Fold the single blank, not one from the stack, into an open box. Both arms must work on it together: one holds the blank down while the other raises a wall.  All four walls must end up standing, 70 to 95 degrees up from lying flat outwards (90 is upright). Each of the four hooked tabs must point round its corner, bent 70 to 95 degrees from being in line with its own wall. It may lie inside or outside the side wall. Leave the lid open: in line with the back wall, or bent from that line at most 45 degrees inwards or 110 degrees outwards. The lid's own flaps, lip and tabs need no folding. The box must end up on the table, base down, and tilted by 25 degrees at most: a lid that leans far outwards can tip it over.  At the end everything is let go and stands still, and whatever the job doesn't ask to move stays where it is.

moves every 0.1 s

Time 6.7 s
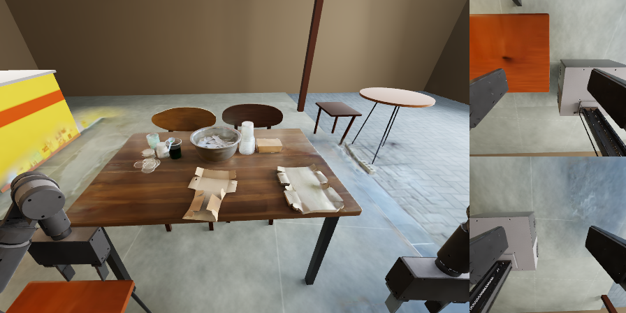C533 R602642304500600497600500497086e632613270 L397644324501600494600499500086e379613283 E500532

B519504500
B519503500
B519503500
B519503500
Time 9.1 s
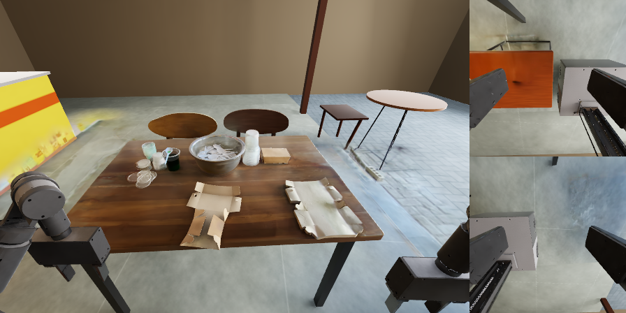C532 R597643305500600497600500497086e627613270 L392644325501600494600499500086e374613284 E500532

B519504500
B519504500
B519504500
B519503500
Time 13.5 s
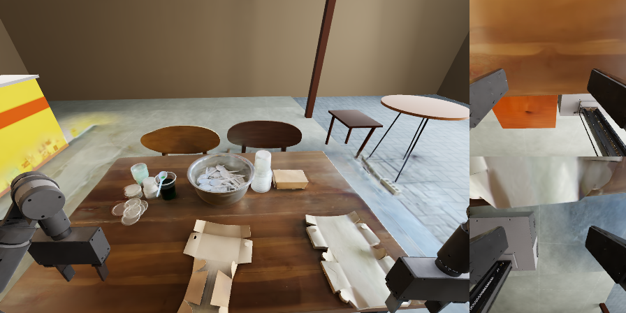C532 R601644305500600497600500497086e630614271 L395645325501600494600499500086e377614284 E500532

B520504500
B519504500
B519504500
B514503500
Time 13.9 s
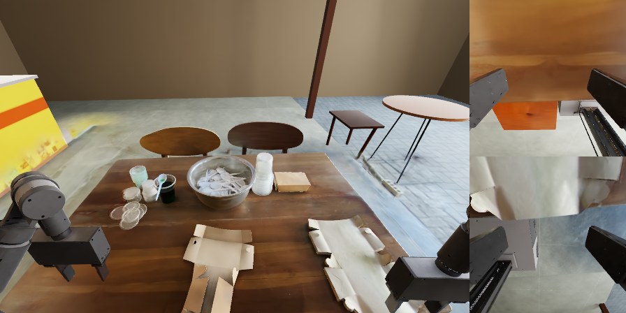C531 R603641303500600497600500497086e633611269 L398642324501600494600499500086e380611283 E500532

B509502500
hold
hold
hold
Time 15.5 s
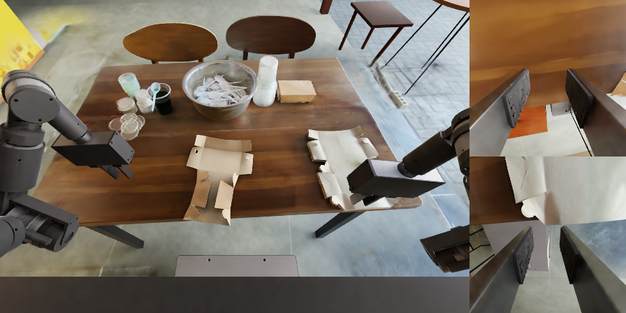C557 R584638298489599500599511494027e628608267 L420638321515599494598484492037e387607281 E500556

R448500502501500508500 L552496506501506490500
R446500502501500508500e477503509 L549496506501505490500
R444500502502501508500e475503508 L552496506501505489500e516497506
R444500502502501508500 L555496506501506489500e518497506
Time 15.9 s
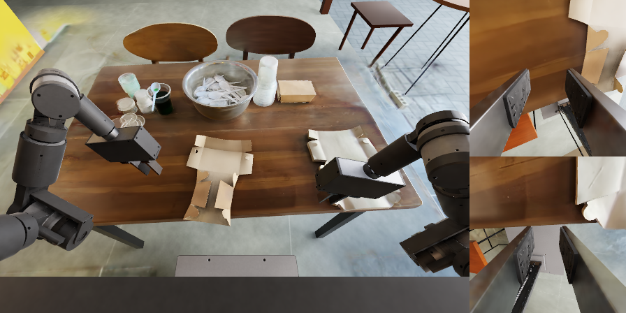C557 R561637300477597503597523493026e617610271 L443636324530595494594469484036e396607283 E500556

R445500502502501508500 L554496506501506489500
R444500502502501508500 L555496507501506489500
R444500501501501509500 L552497506500506490500
R444500501501501509500 L550497505500505490500
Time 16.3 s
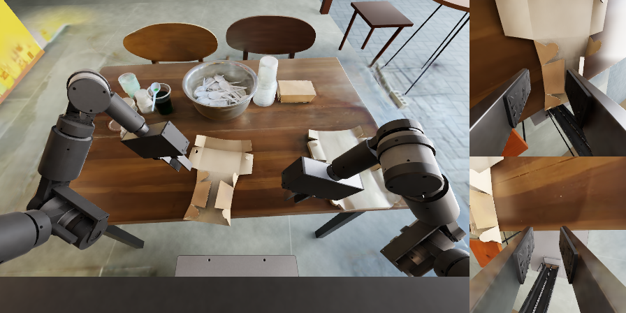C557 R537638301465594506593535492026e605612272 L466635326544589491586455476036e406606285 E500556

R448499502502500507500 L550501504501504492500
R450499502502500507500e472503496 L553505503501503494500e515494504
R451500501501501507500e475503495 L546509501500502497500e511493506
R450500501501501507500 L539511500
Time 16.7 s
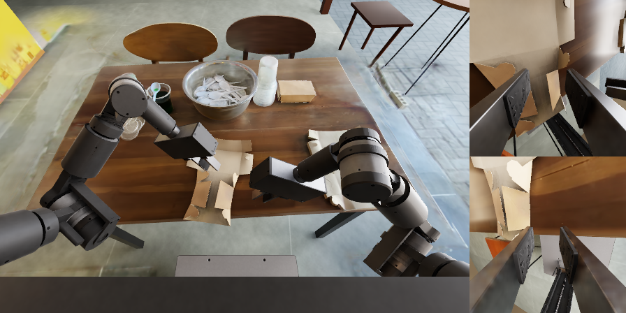C557 R515638303455589508589545492026e594613271 L487638327550586489581449471036e412604287 E500556

R463500501501501506500 L530509500
R477499500501501504500 L521506500
R489500500e501497504 L510503500e496495505
R497500500e505496505 L503500500e491496505
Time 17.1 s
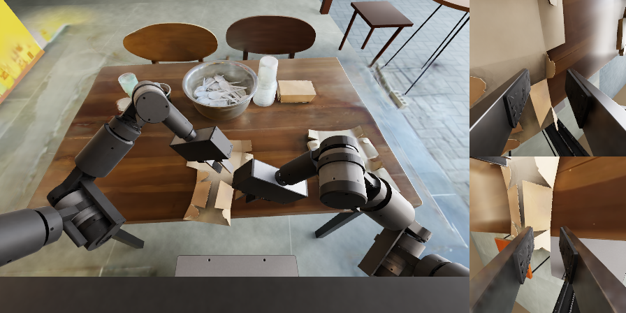C557 R506638303451587510586550491026e591613271 L494641326551586489581449471036e416602288 E500556

hold
hold
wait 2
L506505500
L513512500
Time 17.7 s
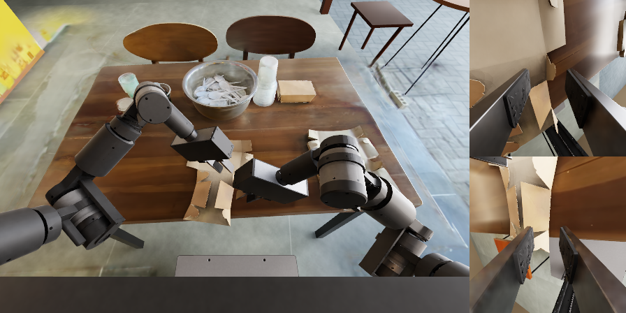C557 R506638303451587510586549491026e591613271 L496642327551586489581449472036e415602288 E500556

L513516498
L512518497e495500501
L509515498e491497504
L505511499
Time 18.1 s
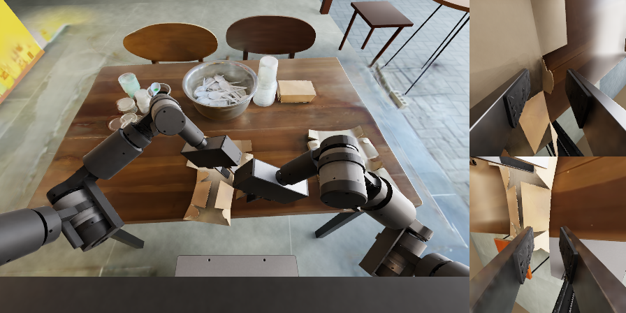C557 R506638303451587510586549491026e591613271 L501649326551585489581448471036e416602288 E500556

L503505500
hold
hold
hold
hold
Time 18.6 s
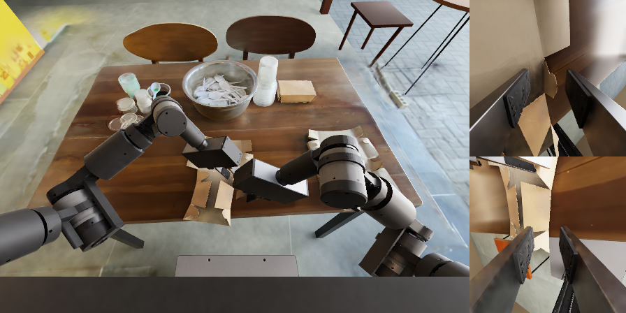C557 R506638303451587510586549491026e591613271 L501650326551586489581449472036e416602288 E500556

L499500500500499500464
L498500500500499500464
L497499500500500500487
L496499500e488495505
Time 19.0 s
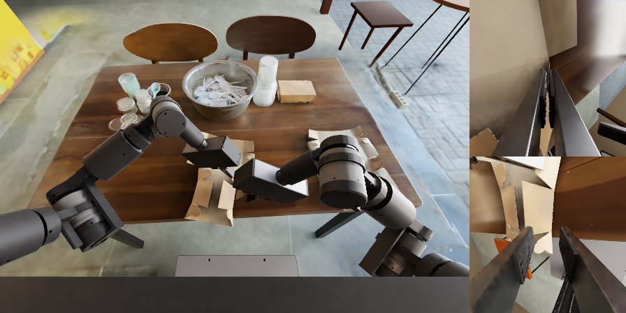C557 R506638303451587510586549491026e591613271 L500650326551586489581448472001e415602288 E500556

L497500501e489495505
hold
L500498500
L500496500
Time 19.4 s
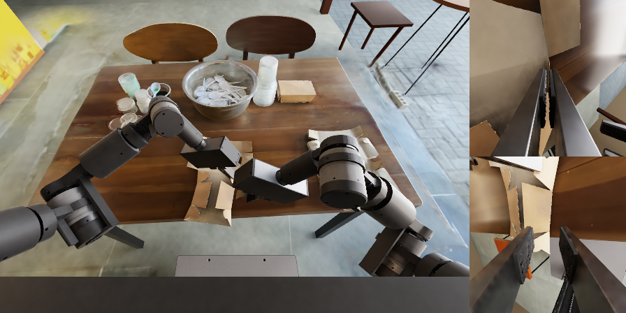C557 R506638303451587510586549491026e591613271 L500650326551586489581449472002e413600290 E500556

L506497500
L513497500500498500499
L521498501e510491505
L527499502500497500499e514488506
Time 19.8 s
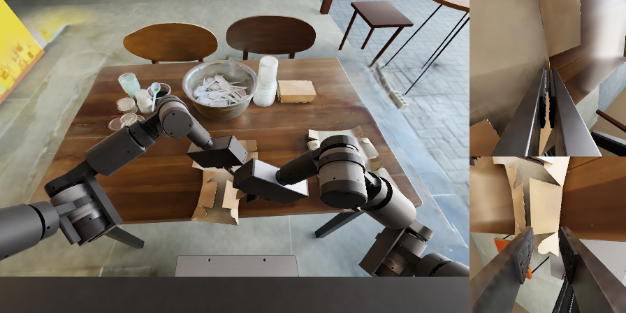C557 R506638303451587510586549491026e591613271 L506649326551586491582449474002e417598291 E500556

L529498502500497500499
L528499501501498499499
L523500501501498499499
L517502501500498500499
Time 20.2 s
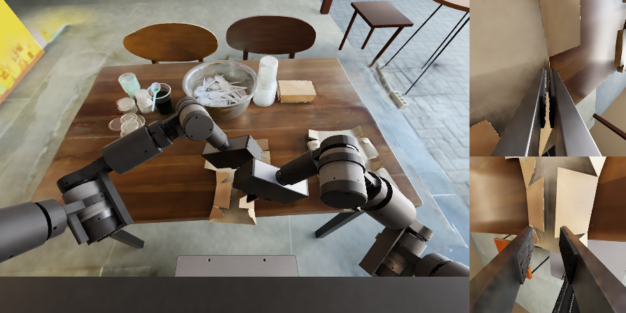C557 R506638303451587510586549491026e591613271 L517649327551585493582448477002e424595291 E500556

L509503500
L502502500
L500502500e496496503
L500502500e496496504
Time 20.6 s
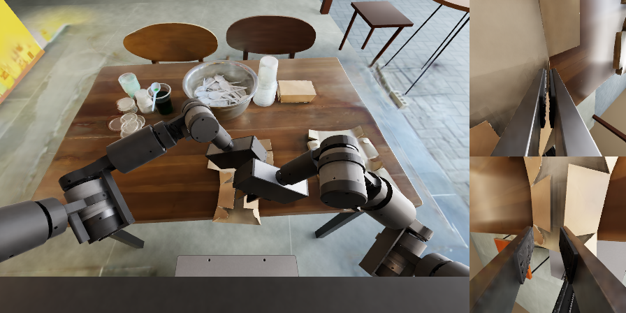C557 R506638303451587510586549491026e591613271 L519650327552585493582448477002e426594292 E500556

L499502500
hold
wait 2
R495507500
R491515501500499500500
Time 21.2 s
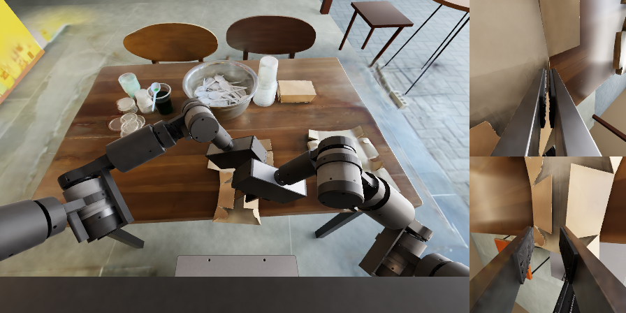C557 R505640303451587510586550491026e591613271 L519650327552585493582448477002e425593292 E500556

R490518501
R489518501e504499502
R489518502e504497503
R490518502
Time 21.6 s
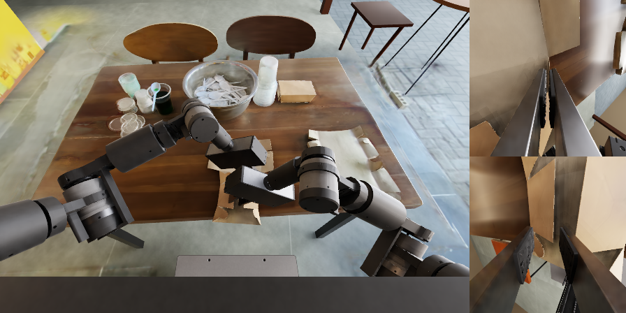C557 R500648304451587510586550492026e592613271 L519650327552585493582448477002e425593292 E500556

R493512501
R496507501
R498503501
Re504497504
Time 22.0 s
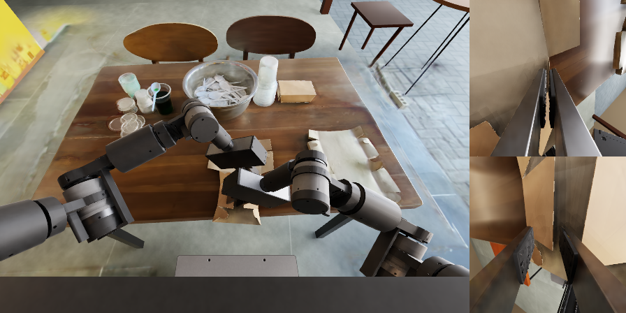C557 R499651304451587509587549492026e591614270 L519650327552585493582448477002e425593292 E500556

Re504497504
hold
hold
R500500500
R499501500
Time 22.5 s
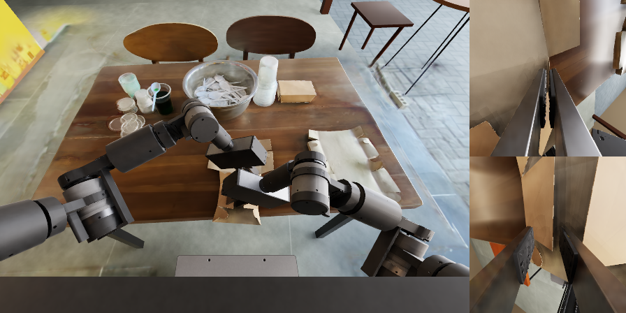C557 R499652304451587509586549492026e592613271 L519650327552585493582448477002e425593292 E500556

R499502500
R499502500
R499502500e505495506
R499502500e505494507
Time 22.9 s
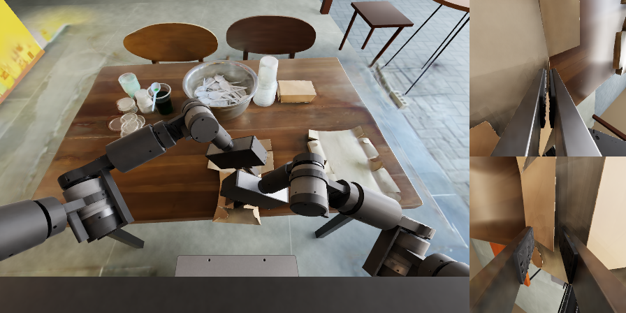C557 R498653304451587509586550491026e592612272 L519650327552585493582448477002e425593292 E500556

R499502501
R499502501
hold
R499501500
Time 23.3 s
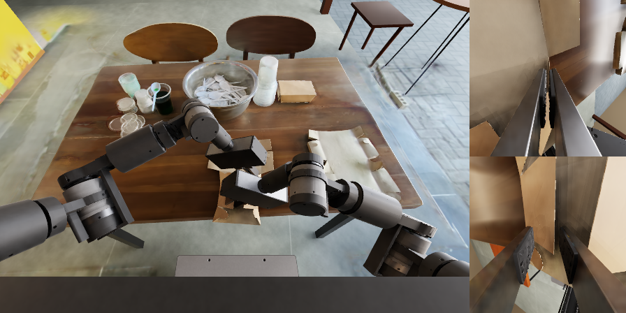C557 R498653304451587510586550491026e593612272 L519650327552585493582448477002e425593292 E500556

R498502500
R500500500
R500500500
hold
R500499500
R501498499
hold
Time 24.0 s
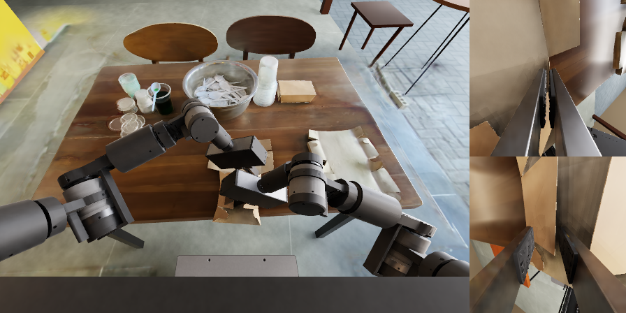C557 R498653305451587510586550492026e593612272 L519650327552585493582448477002e425593292 E500556

R500499500
R499499500
R495498500
R492497500
R491495500
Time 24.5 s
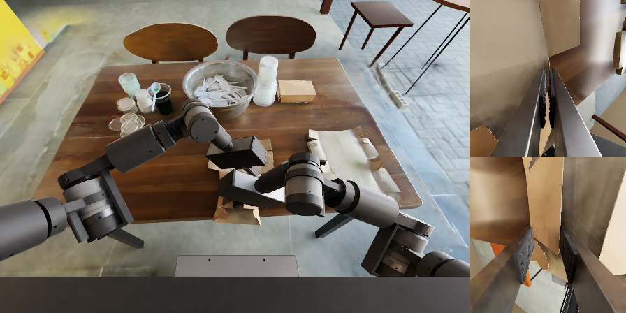C557 R495652304451587509586550491026e591611273 L519650327552585493582448477002e425593292 E500556

R491493501e496490511
R489490501e496487513
R487489501
R488488501
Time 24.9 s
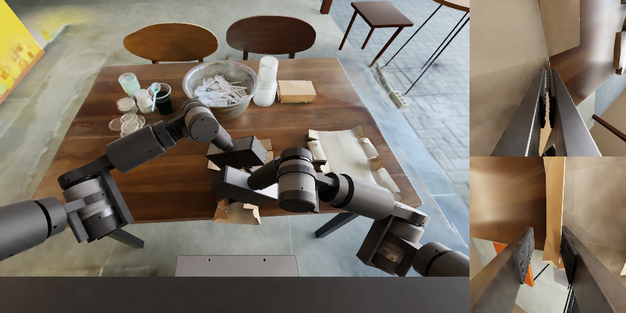C557 R491648305451587510586550492026e588607277 L519650327552585493582448477002e425593292 E500556

R489487501
R490490501e495487511
R491494501e498487511
R492496501
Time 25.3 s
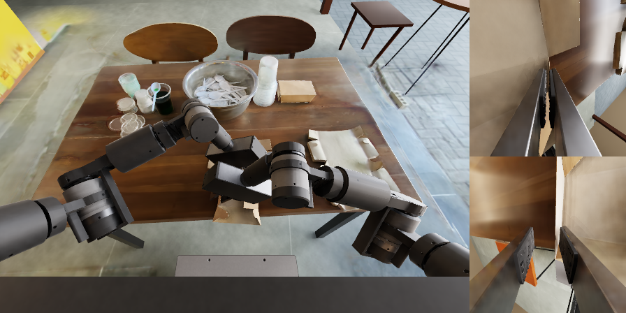C557 R487645305451587510586550491026e585603281 L519650327552585493582448477002e425593292 E500556

R493498500
R494499500
R495500500e500492506
R496500500e501491507
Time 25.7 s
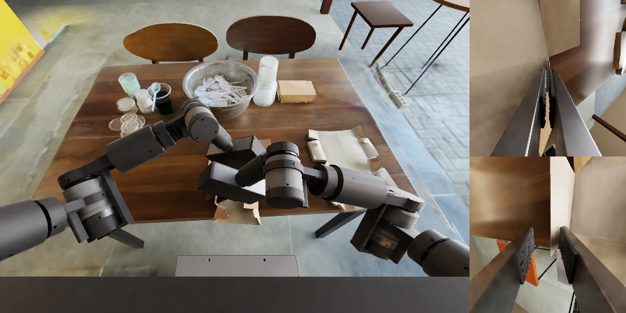C557 R484645305451587509586550492026e584601282 L519650327552585493582448477002e425593292 E500556

R498500501
hold
hold
R506496499
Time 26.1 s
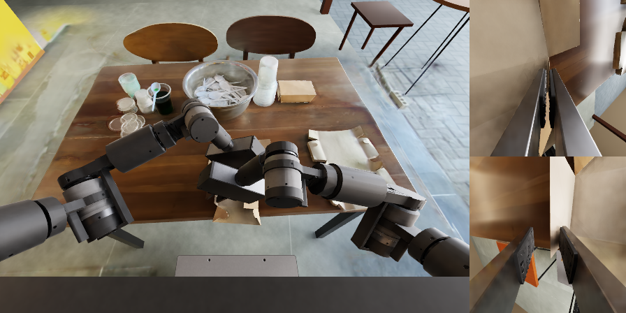C557 R484645305451587510586550492026e584600283 L519650327552585493582448477002e425593292 E500556

R513492499
R516495495
R516499490
R515500489
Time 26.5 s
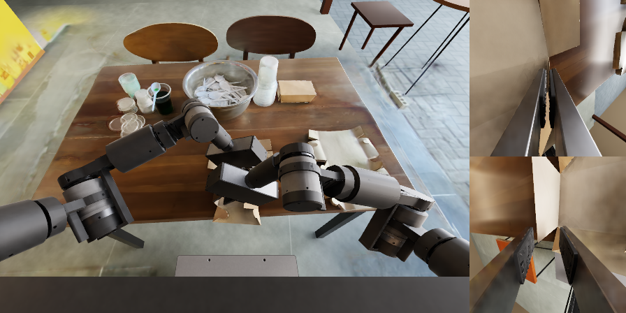C557 R490642302451587509586550492026e590601282 L519650327552585493582448477002e425593292 E500556

R514500489e515502500
R517507483497498500500e519506497
R519514478495496500500
R511510487497499500500
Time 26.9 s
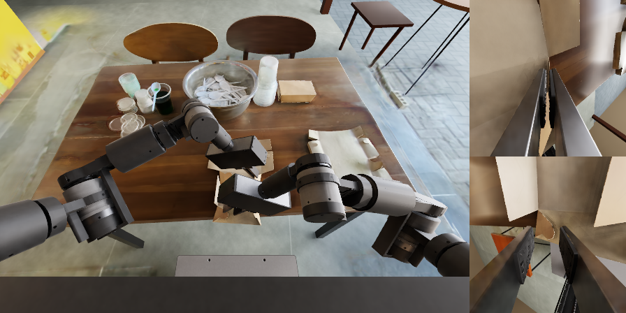C557 R497646295451587505587549492026e596604280 L519650327552585493582448477002e425593292 E500556

R503503497
hold
hold
R499507499
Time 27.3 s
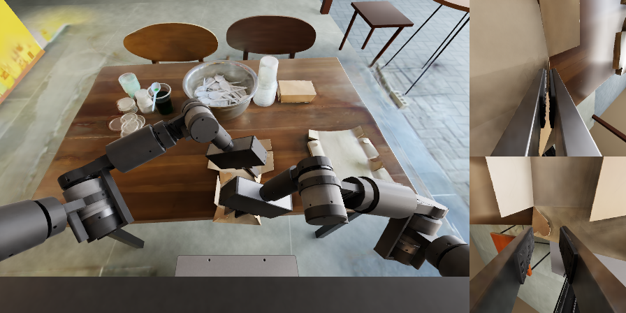C557 R497647294451587504587549492026e597605279 L519650327552585493582448477002e425593292 E500556

R499515498
R496513499
R491508501
R488503501
